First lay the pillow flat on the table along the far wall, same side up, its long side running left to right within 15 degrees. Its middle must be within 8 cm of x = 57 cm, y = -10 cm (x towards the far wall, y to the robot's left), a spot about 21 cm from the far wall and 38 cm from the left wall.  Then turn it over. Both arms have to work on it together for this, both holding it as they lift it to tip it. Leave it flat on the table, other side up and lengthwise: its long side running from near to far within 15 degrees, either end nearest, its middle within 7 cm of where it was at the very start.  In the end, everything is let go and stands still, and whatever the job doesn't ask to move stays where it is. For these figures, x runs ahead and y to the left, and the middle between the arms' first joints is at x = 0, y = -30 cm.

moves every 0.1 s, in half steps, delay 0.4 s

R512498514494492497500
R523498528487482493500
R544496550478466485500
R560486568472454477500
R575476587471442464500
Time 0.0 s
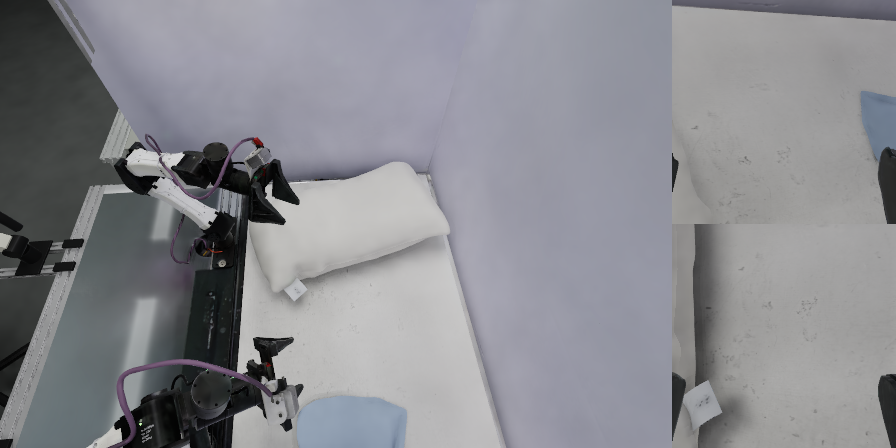C558 R479680280581538544524547415086 L475669367597504474477465409086

R580466595469436454500
R581462601470430444500
R581460607471428440500
R579468611474426437500
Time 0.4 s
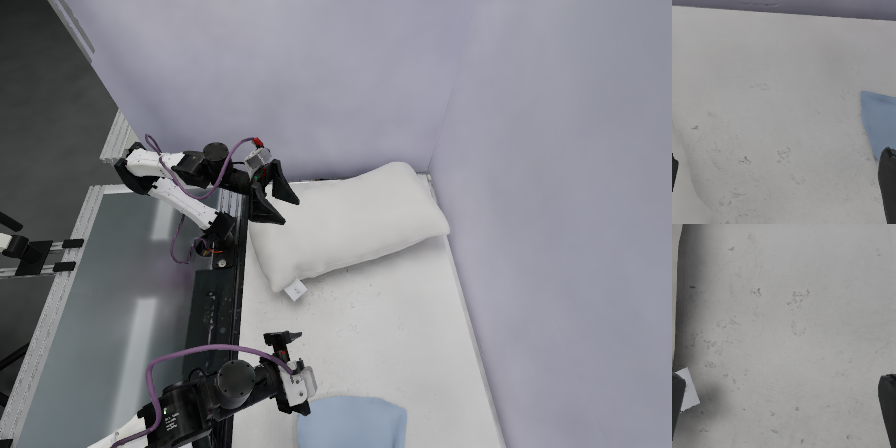C558 R487685287573546550537535414086 L475669367597504474477465409086

R577474614476426436500
R574482614480426431500
R571484614481426430500
R567488613485426425500
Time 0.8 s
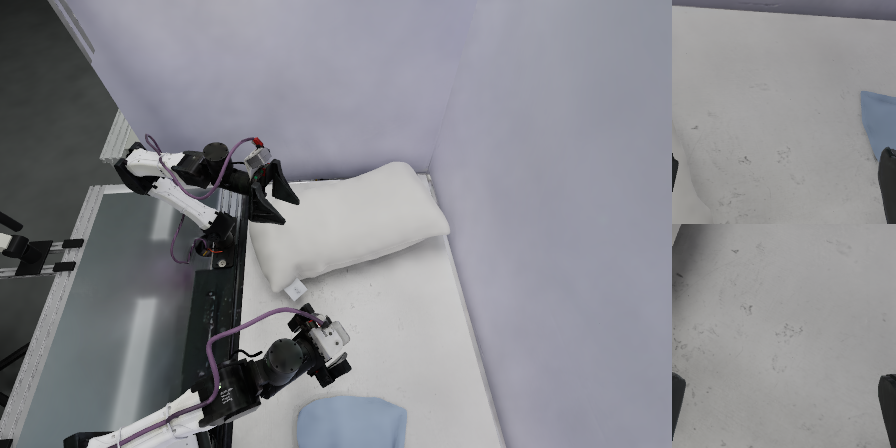C558 R500688299562544565566514427086 L475669367597504474477465409086

R564490613487426424500
R558498610491428422500
R554502612495430421500
R545510609498430421500
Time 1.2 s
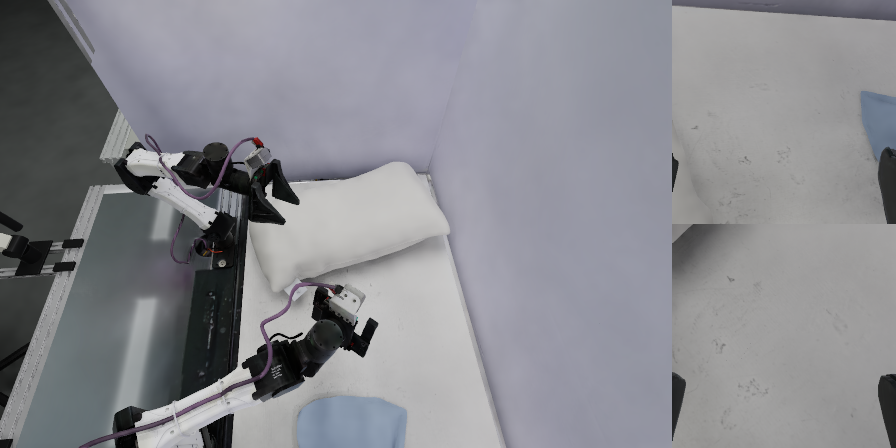C558 R513694313548541578587489452086 L475669367597504474477465409086

R541514608502430419500
R534518604503432418500
R525522601508432416500
R515528597510434416500
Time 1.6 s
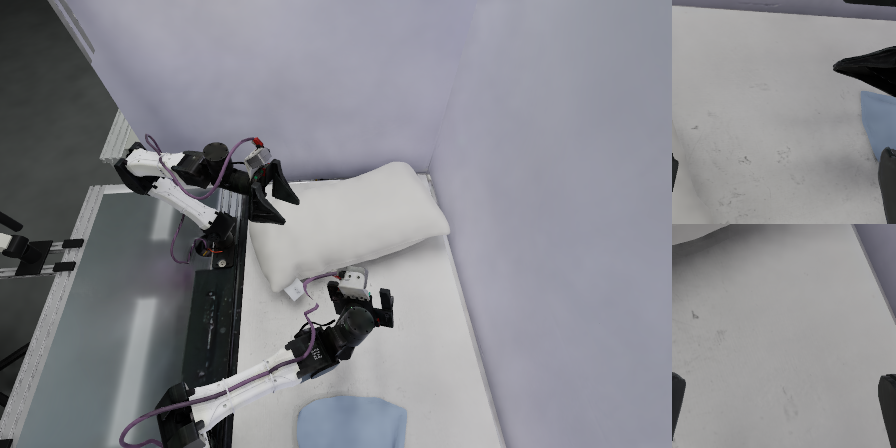C558 R524702327532536588591462482086 L475669367597504474477465409086

R508532593515434418500
R498540586518436417500
R491544582520438417500
R479550574526438417500
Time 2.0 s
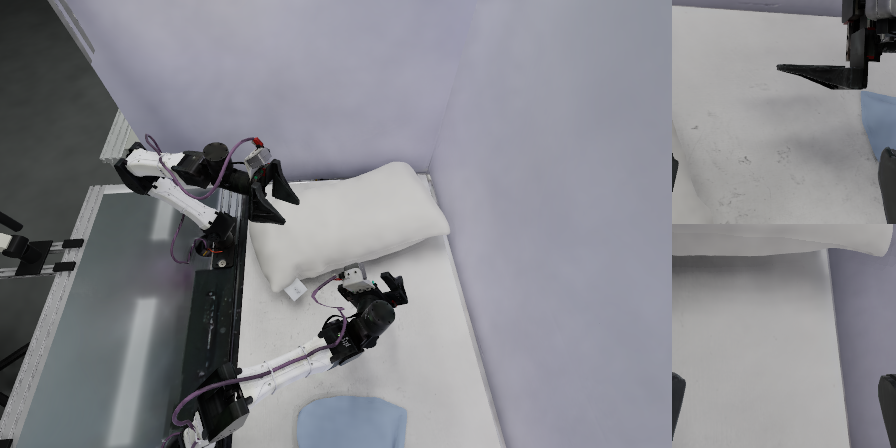C558 R531713339515530594576436508086 L475669367597504474477465409086

R472552570529438417500
R463554559530442421500
R459552549532446426500
R456540538531454435500
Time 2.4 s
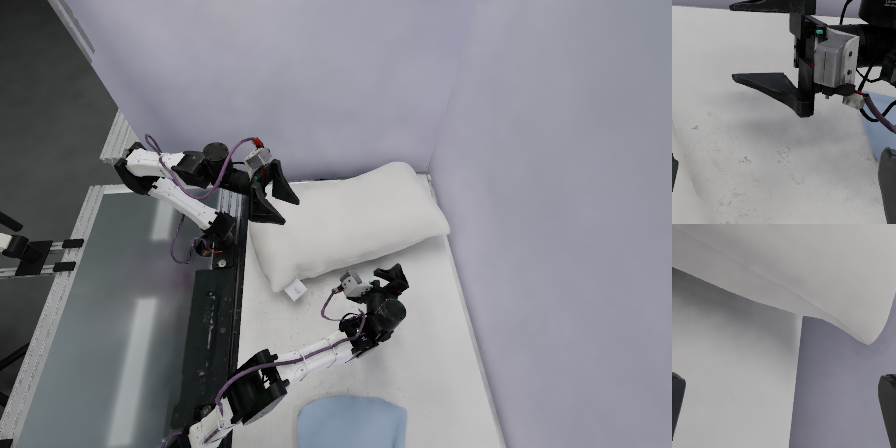C558 R534726350498523597547414521086 L475669367597504474477465409086

R457526531528458444500
R462504522522470460500
R472484518516478474500
R478478512511486486500
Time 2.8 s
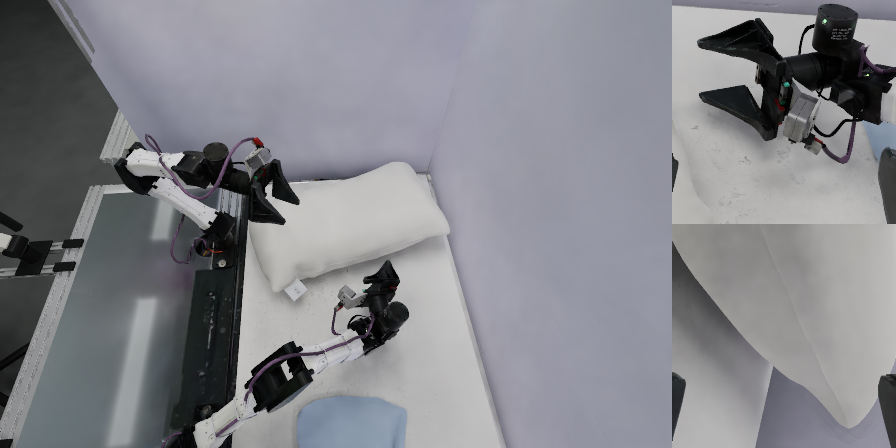C558 R532740357481516597514403519086 L475669367597504474477465409086

R482480513508488491500
R483486512505490494500
R485488510504492496500
R486494509503494497500
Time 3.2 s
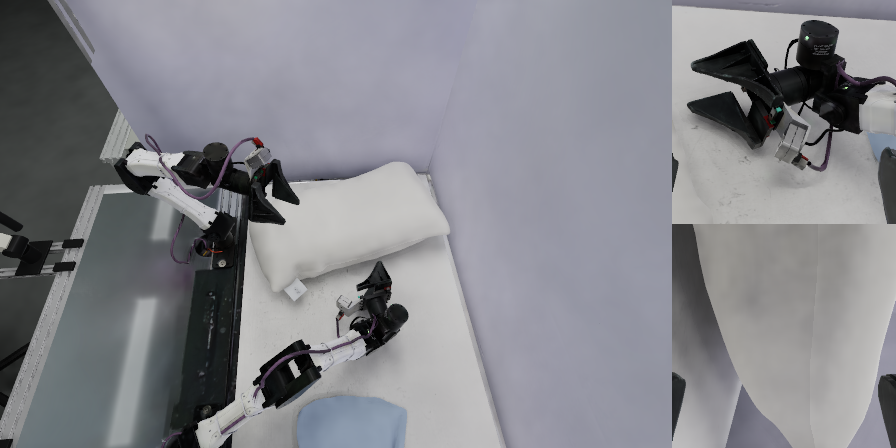C558 R529742358474512596498401512086 L475669367597504474477465409086

R490500507
R496502504
R500502500
R504502498
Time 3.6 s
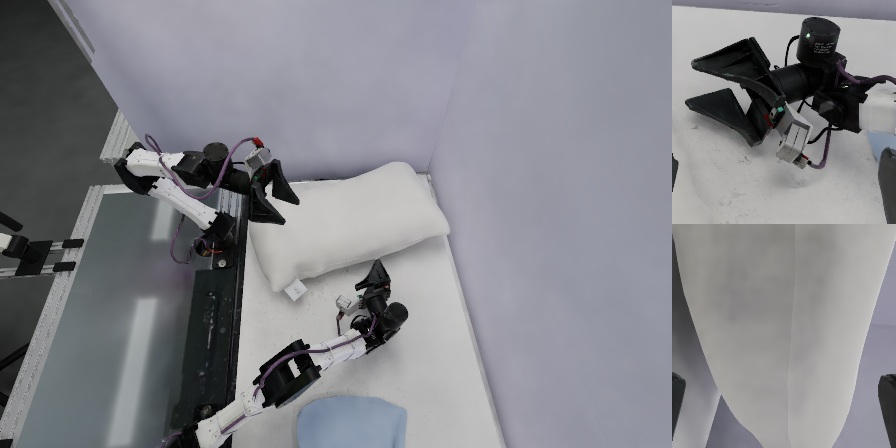C558 R528740359472511595495401510086 L475669367597504474477465409086

R503504497
R503504497
R503502497
R503504497
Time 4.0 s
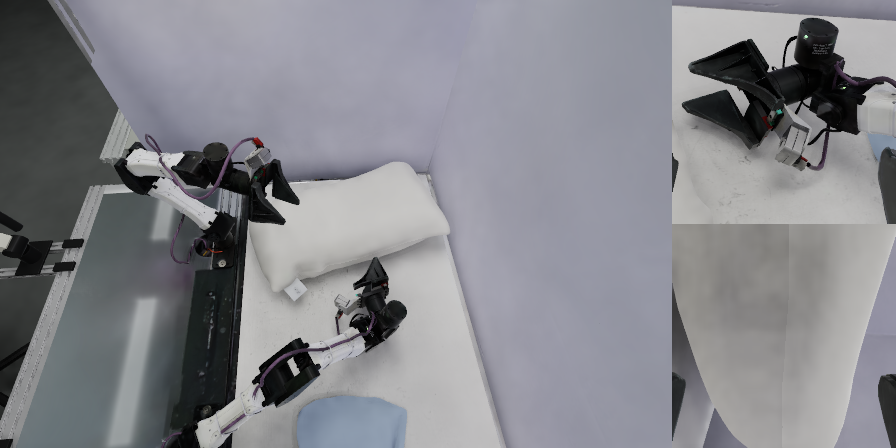C558 R527740360470510595494401509086 L475669367597504474477465409086

R503504497
R503502497
R503502497
R498504514
R492504529500498503500
R485504554
R474502577503496503500
R468500589503494503500
R467496590503494503500
R478496573
R489496555500502506500
R499494533500504506460
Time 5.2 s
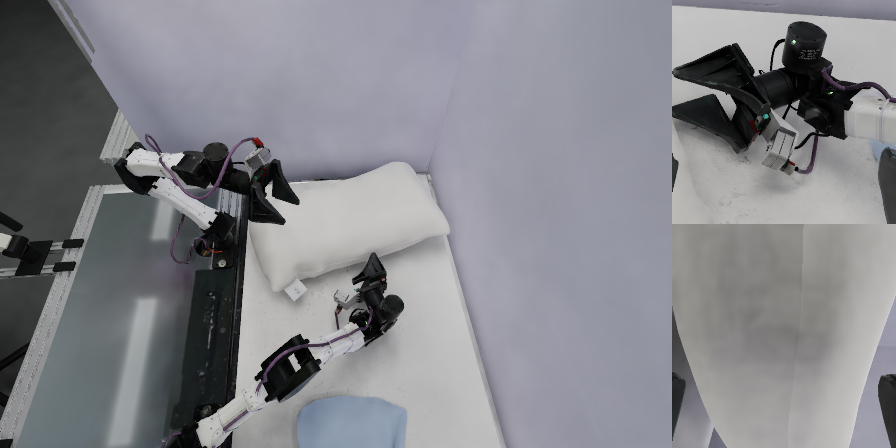C558 R524741369467509594494400508086 L475669367597504474477465409086

R506494517500504506460
R505496510497504506460
R502494507499504504460
R502492507499504501460
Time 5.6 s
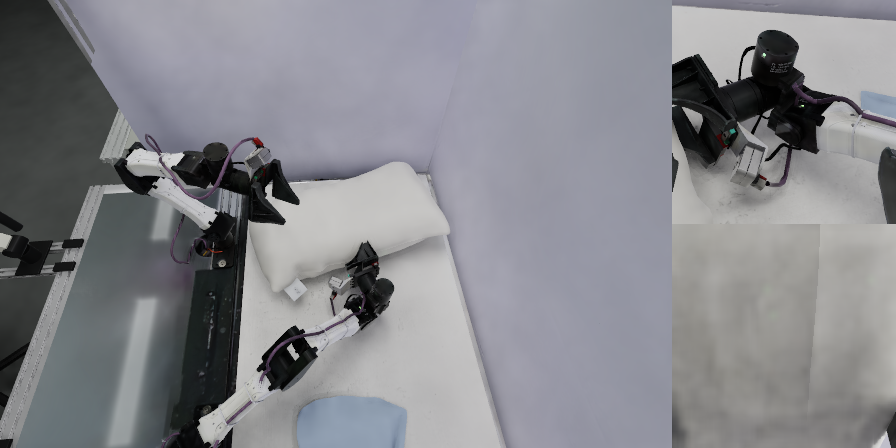C558 R520741378464507593494400506076 L475669367597504474477465409086

R499498507497504503470
R499498507497502503472
R499498507497502503474
R500498506497502503475
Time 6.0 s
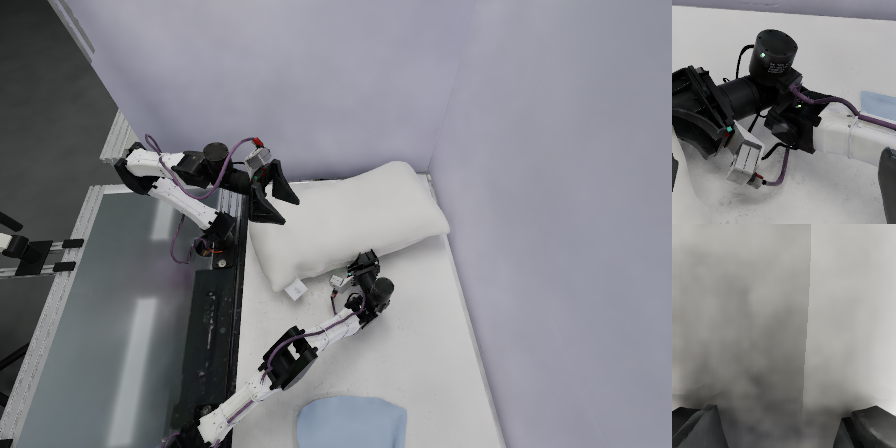C558 R520741378464507593494400505028 L475670367597504474477465409086

R500498506497502503475
R496482493497506503490
R491464480497510503490
R483432457499514501490
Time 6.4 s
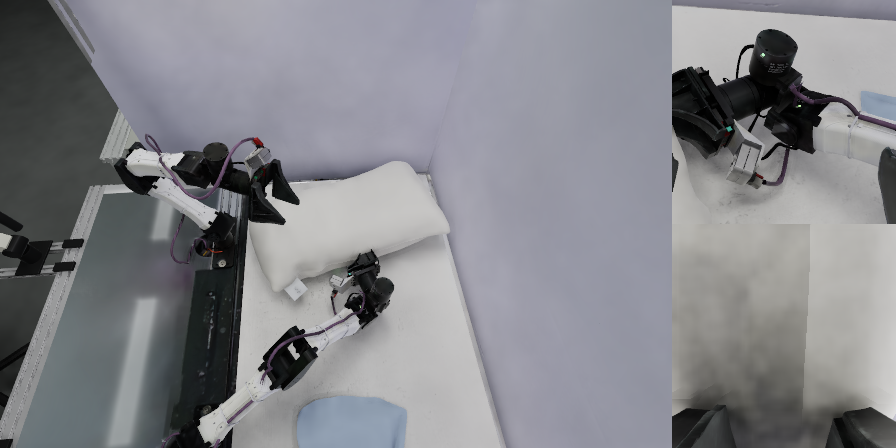C558 R520741379464507593495400505025 L475670367597504474477465409086

R480400440500516500490
R484382433503516500490
R492366432506516497490
R502382452511510494490
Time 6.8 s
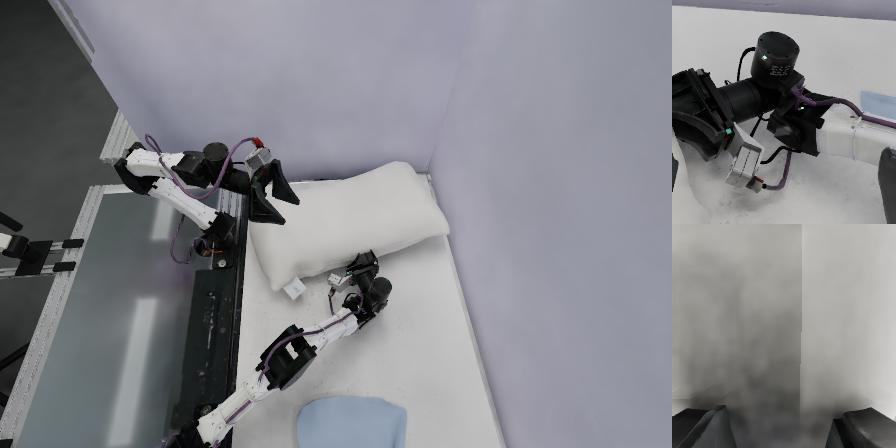C558 R519741378469509595496400508025 L475670367597504474477465409086

R508398466514504488490
R515410476517500485490
R514414477516498483490
R514414477516500483490
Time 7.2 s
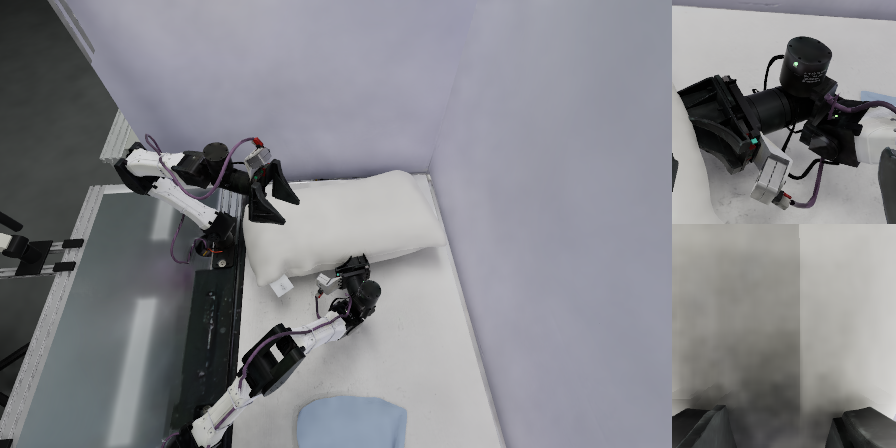C558 R513735371476513596503401515025 L475670367597504474477465409086

R514414477516498483490
R512416478516498483490
R507420484516498483490
R496428496516494480490
R483440506515492478490
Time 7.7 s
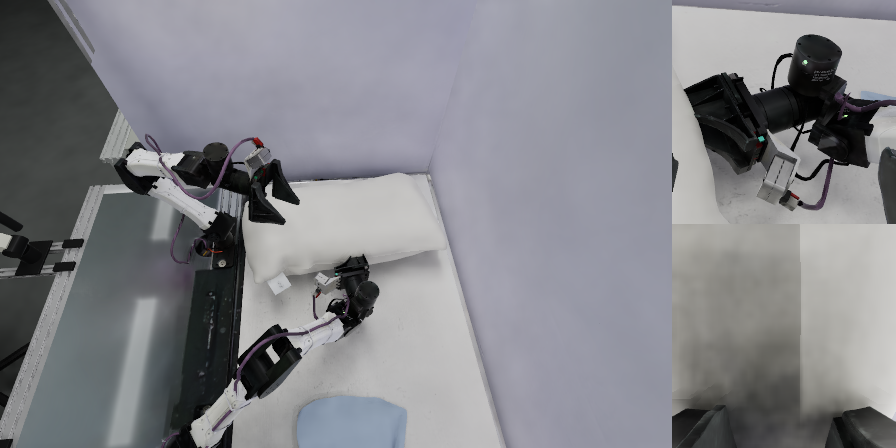C558 R514734370477513596505401515025 L475670367597504474477465409086

R481454512514490480490
R482472513509492484490
R486486512507494490490
R493494510504498493490
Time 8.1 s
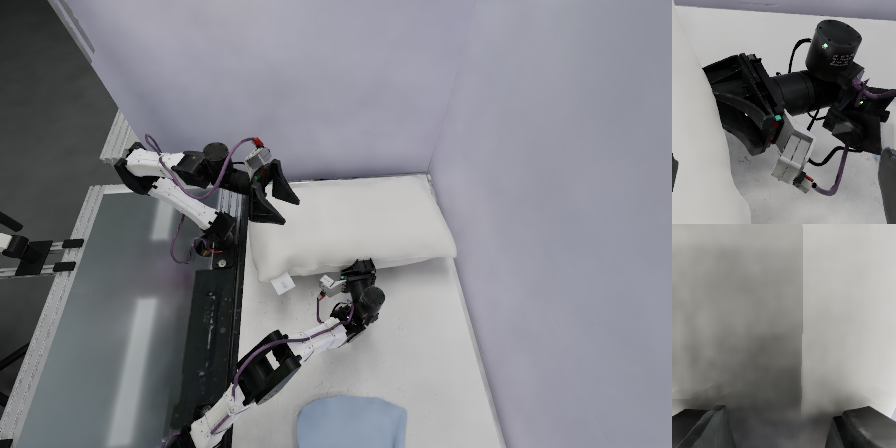C558 R519727365481511597505401512025 L475670367597504474477465409086

R503498506
R510504501
R513506498
R513506498499506501490
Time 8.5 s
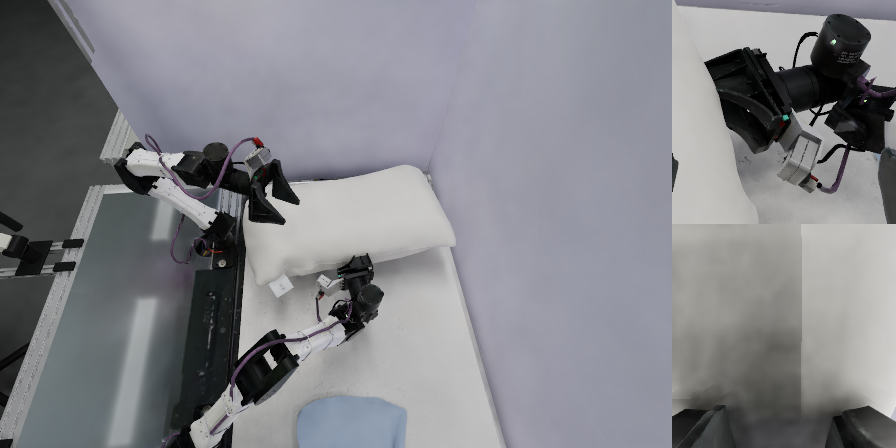C558 R515723367476508597499400508025 L475670367597504474477465409086

R513506498499506501490
R513506498
R511506500
R510506498
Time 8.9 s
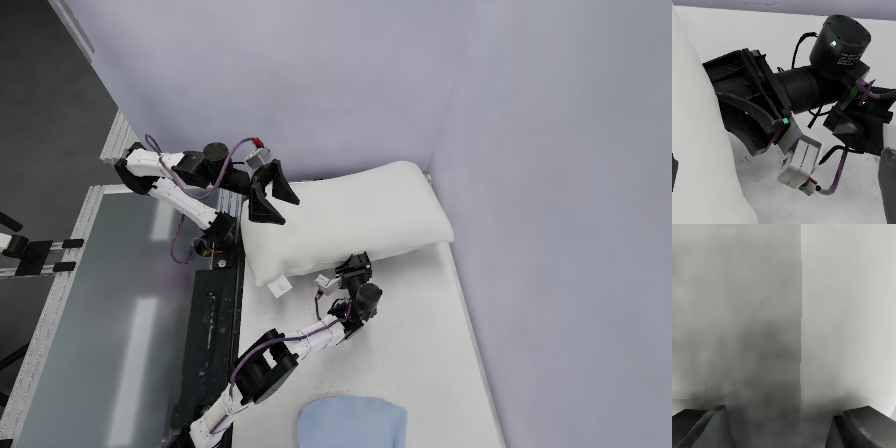C558 R515723367475507597497400507026 L475670367597504474477465409086

R507506498
R504506498
R500508500
R500508500
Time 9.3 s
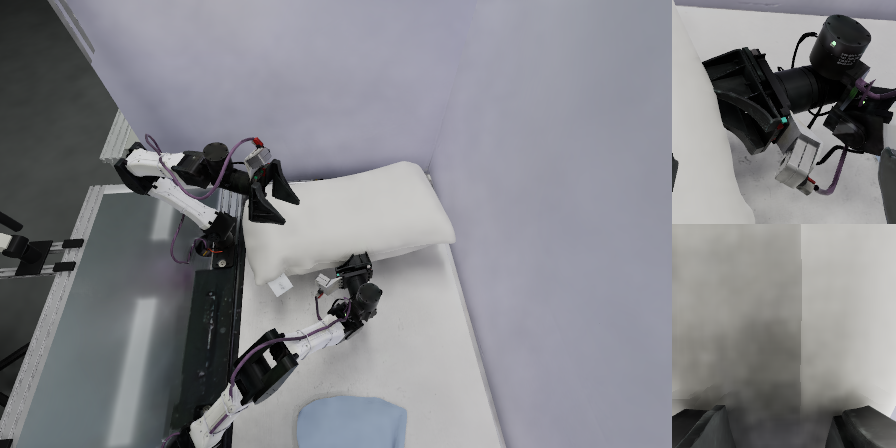C558 R516723368477508597497400507026 L475670367597504474477465409086

R498504482499502501490
R496500460499506501490
R490494435499512501490
R485482411499518501490
R488458414503518497490
R484440416507522490490
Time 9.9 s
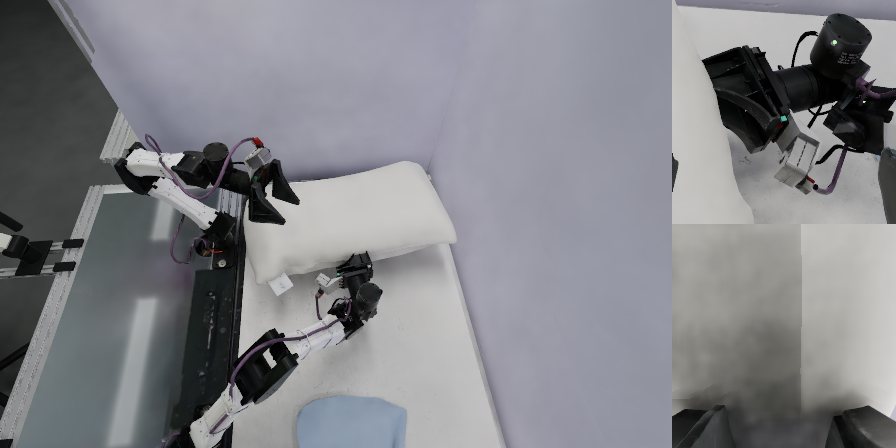C558 R516723367478508597497400507026 L475670367597504474477465409086

R474438417510524487490
R462454412507528490490
R471470437505520494490
R469476440505522494490
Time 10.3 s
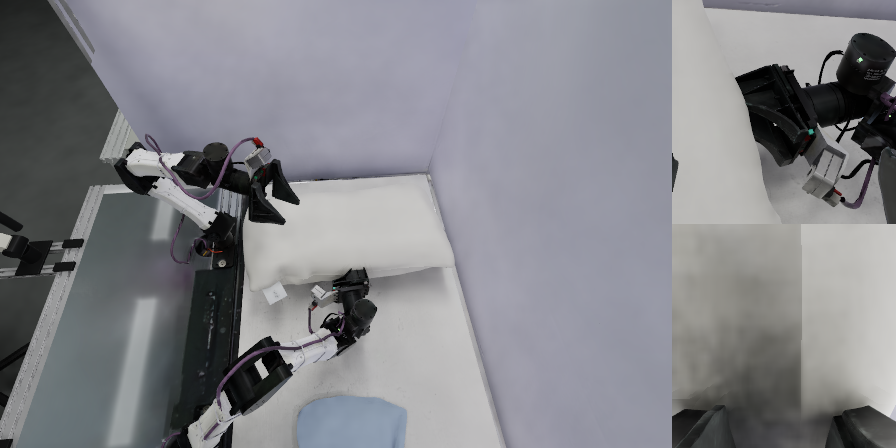C558 R514725354487511599502401511026 L475670367597504474477465409086

R466480437505526494490
R458488428503532497490
R450482433504538496490
R449470446505544491490
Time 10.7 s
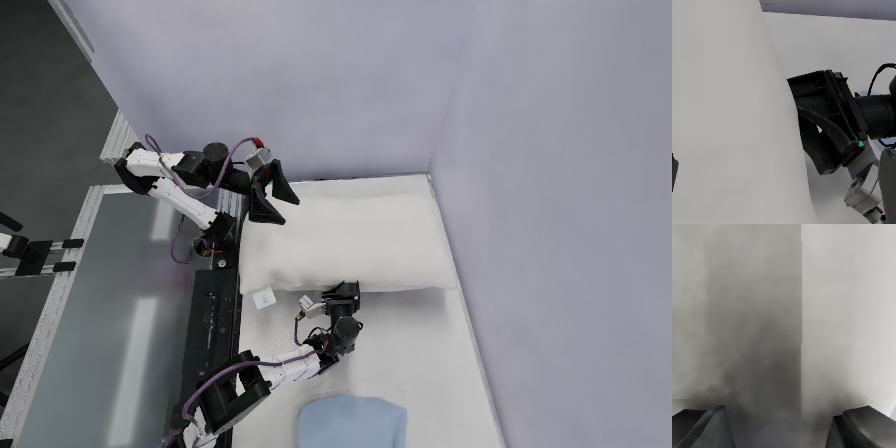C558 R509720344498510599500400510026 L475670367597504474477465409086

R447470460507550490490
R441474478508552491490
R445476489508552491490
R453478486510554490490
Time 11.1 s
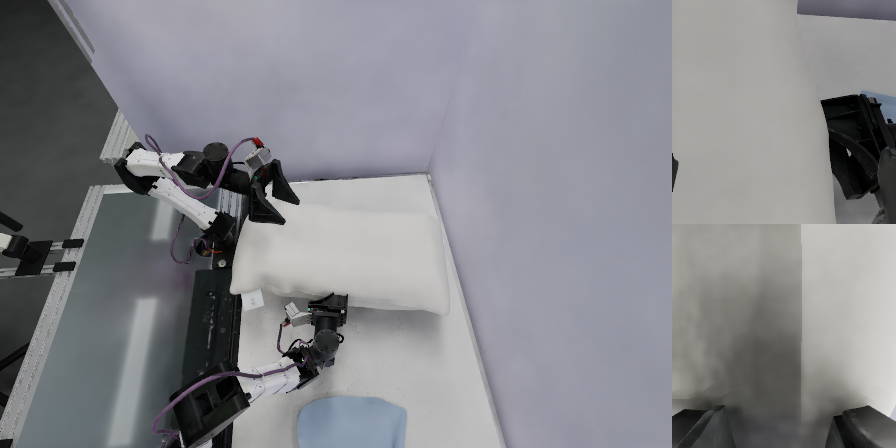C558 R502721333515513598504401512026 L475670367597504474477465409086

R477474478510560490490
R494468472511564488490
R511460477514566488490
R518458484515566487490
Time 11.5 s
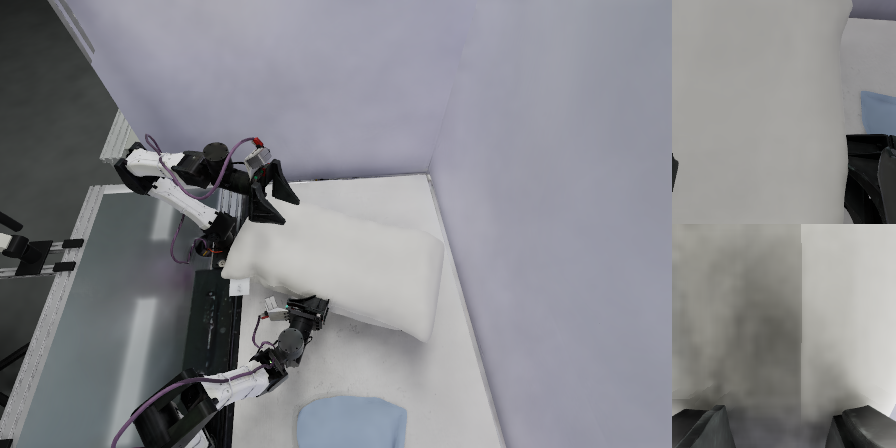C558 R490722333533516593505401515026 L475670367597504474477465409086

R518460498517566488490
R520460516517564488490
R521464536518564490490
R518472542517564491490
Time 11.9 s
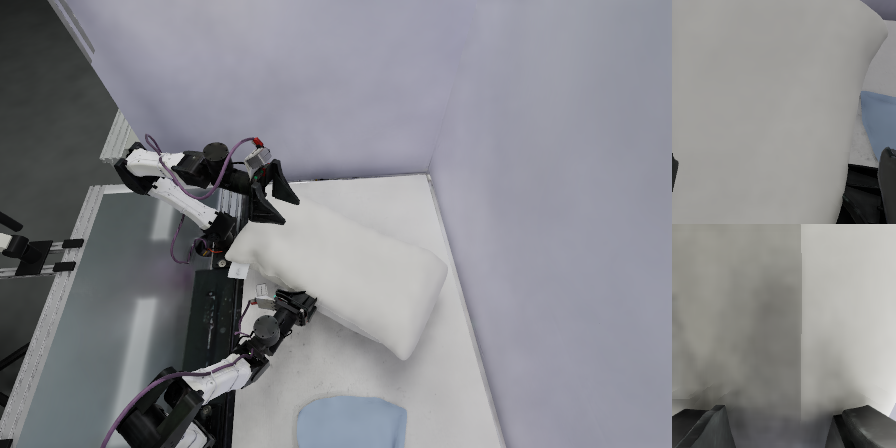C558 R486723333555519582506402518026 L475670367597504474477465409086

R521484542514566494490
R525492540511566497490
R542502540510564498490
R555514535507560498490
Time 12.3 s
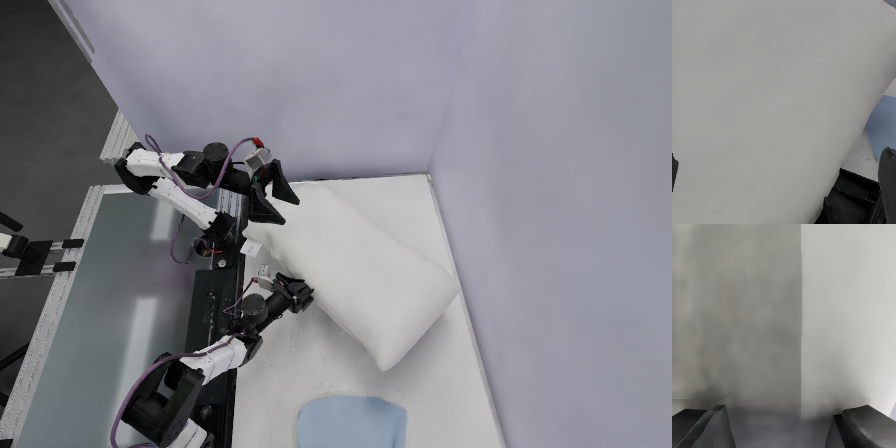C558 R486719341573514567505401515026 L475670367597504474477465409086

R554524527503552500490
R557536527500546503490
R559542531497540503490
R566544538497538503490
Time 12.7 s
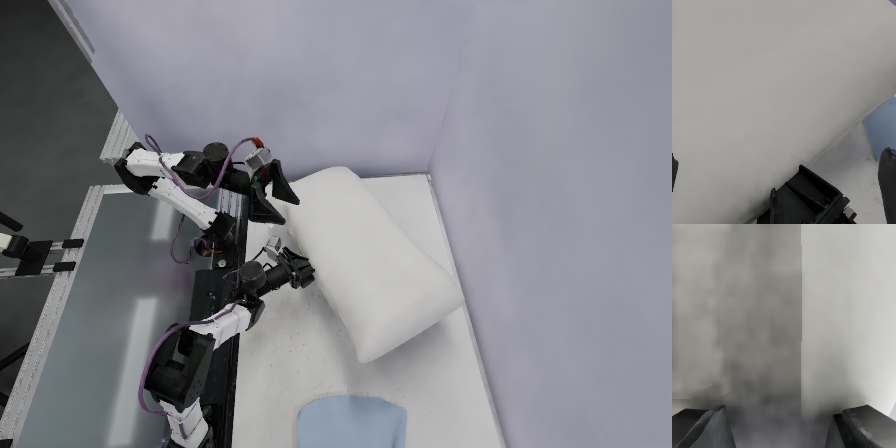C558 R491716352588508547504400509026 L475670367597504474477465409086

R547544526497528503490
R549558518494526503490
R550570517493526504490
R560574529494526503490
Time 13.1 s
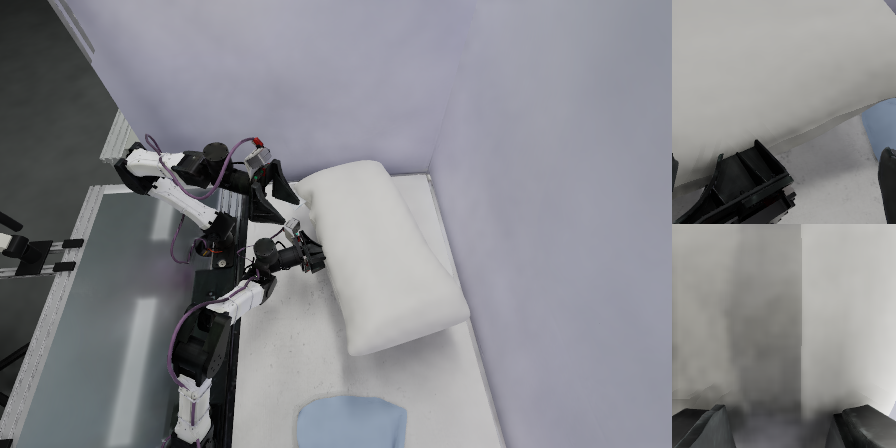C558 R499717361595506531505400506026 L475670367597504474477465409086

R544568520493520504490
R531580508492516506490
R520580499492512506490
R520576502496512504490
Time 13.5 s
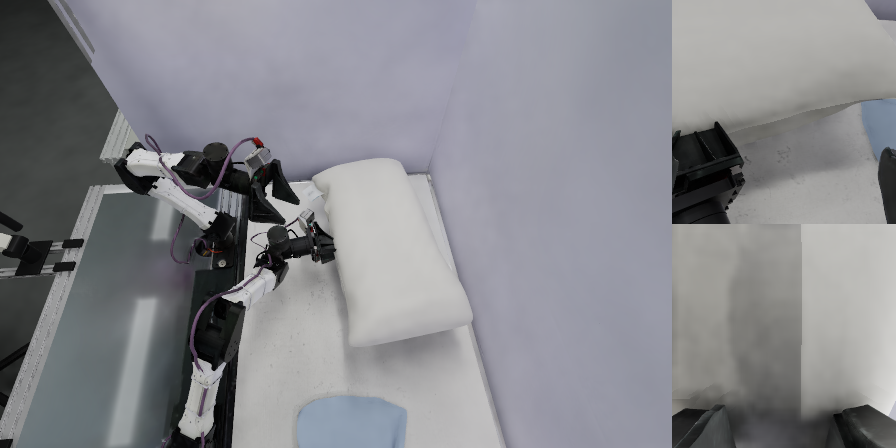C558 R506721368598505521504400504026 L475670367597504474477465409086

R518572504497510503490
R517566500496510504490
R514558494494508503490
R511550491496508502490
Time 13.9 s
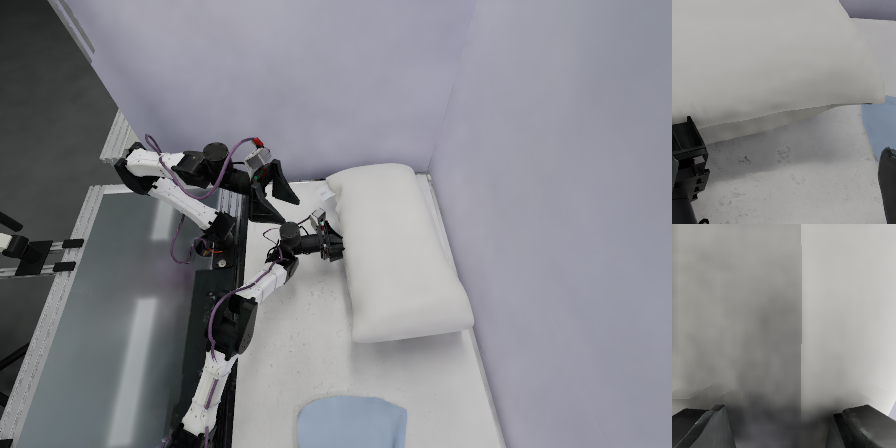C558 R511728370598507517506400506026 L475670367597504474477465409086

R510546490499508501490
R510544493499508501490
R510544493499508501490
R508546491497508503490
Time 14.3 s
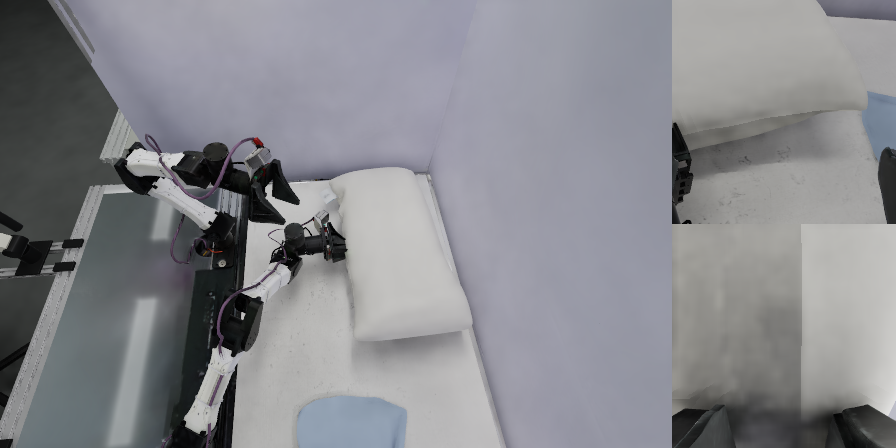C558 R513734372598508516507400507026 L475670367597504474477465409086

R507546490496508502490
R507542487496508502540
R505540486494508503540
R505538486494506503540
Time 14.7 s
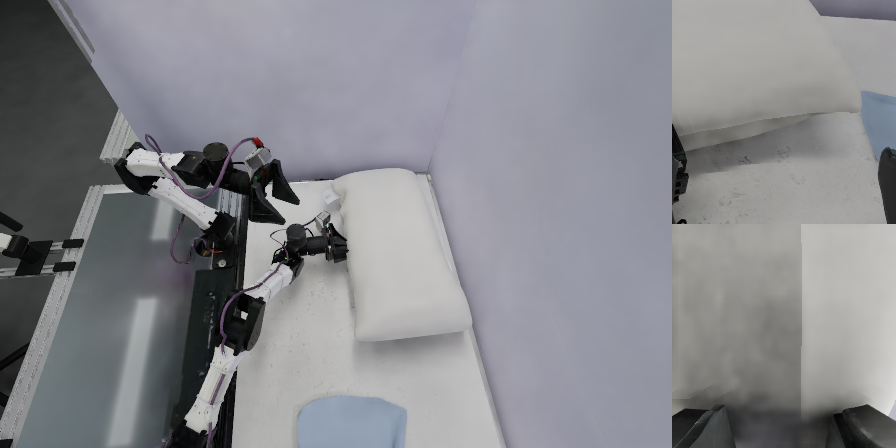C558 R513736373599507515506400505026 L475670367597504474477465409086

R502554486486506506523
R502560486485506507519
R501560487483504506512
R503558489483504506500
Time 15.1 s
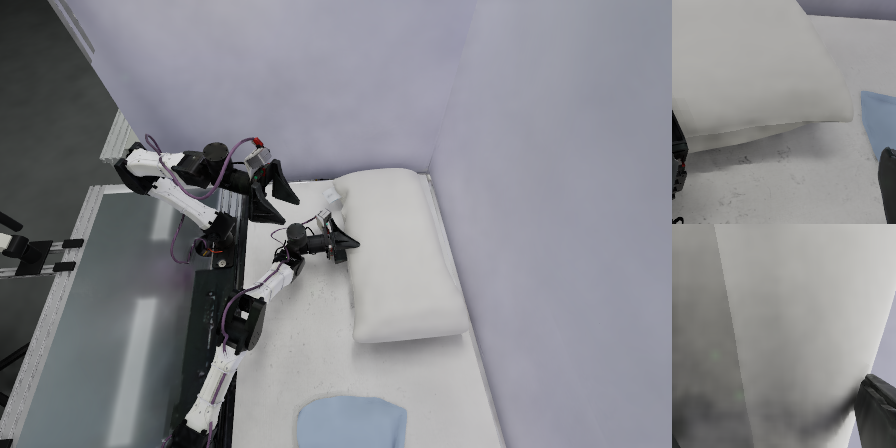C558 R514734373599504515504400500066 L475670367597504474478465409086

R501554490485502507500
R501544493486502506500
R498536496489500506500
R497528500490500505500
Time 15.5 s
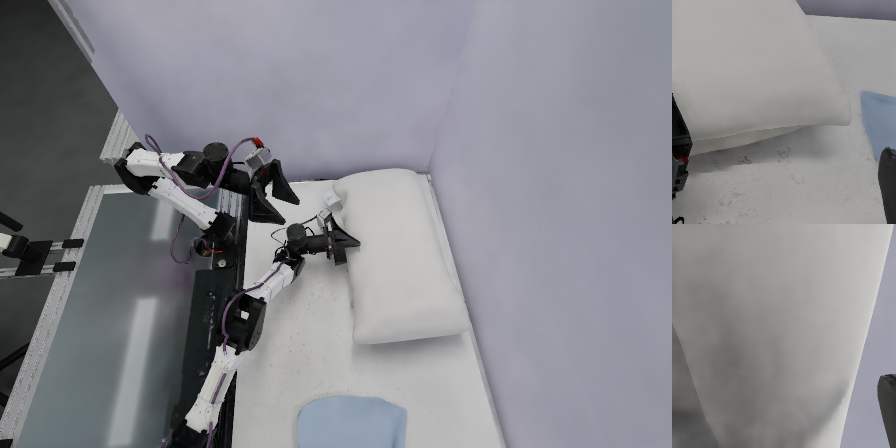C558 R514735372599504513504400501085 L475670367597504474478465409086

R497526500493498504500
R497524500493498504500
R499520501494498503500
R499504504
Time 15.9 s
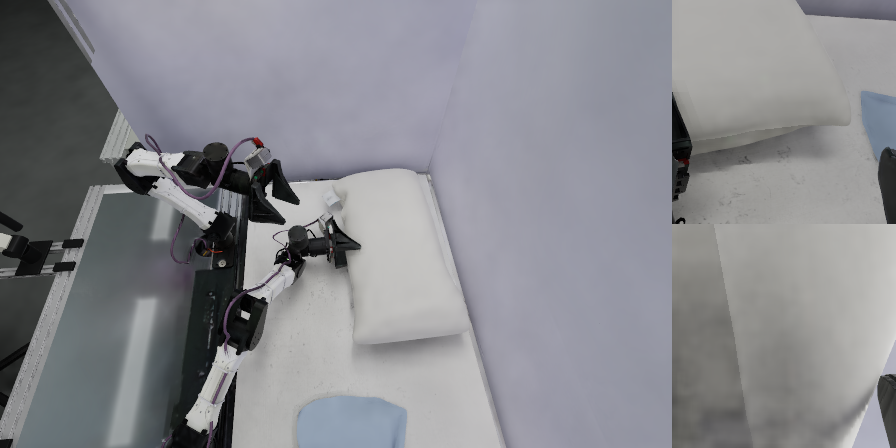C558 R514738371599505512505400503085 L475670367597504474478465409086

R500488506
R500480506507498498500
R500478506507498498500
R500480506507498498500
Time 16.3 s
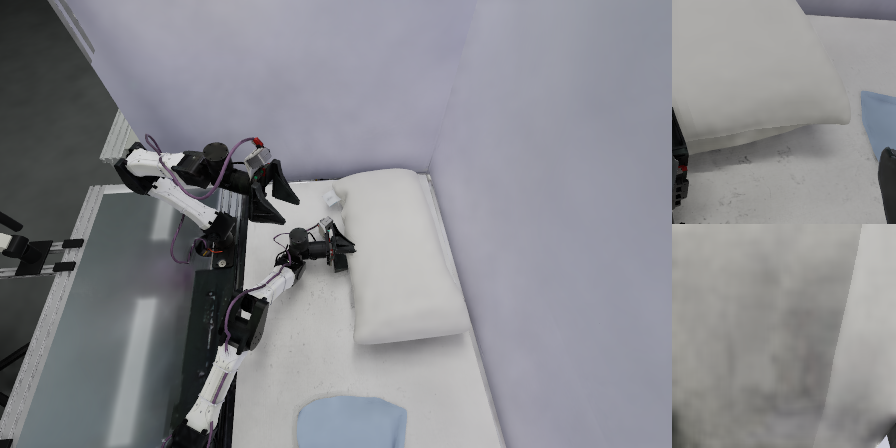C558 R514743371599509511508401509085 L475670367597504474478465409086

R500480506506500497500
R500480503
R500480503
R500482503
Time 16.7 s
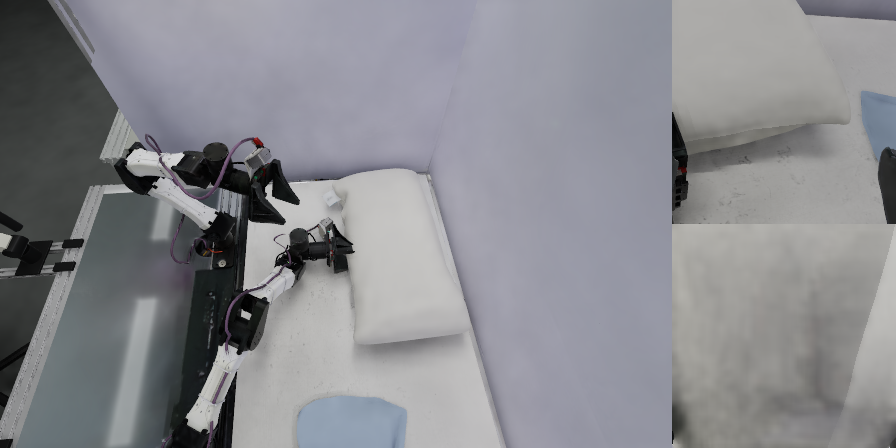C558 R514744371599509511508401509085 L475670367597504474478465409086

R500482503
R500484503
R500488503
R499490501
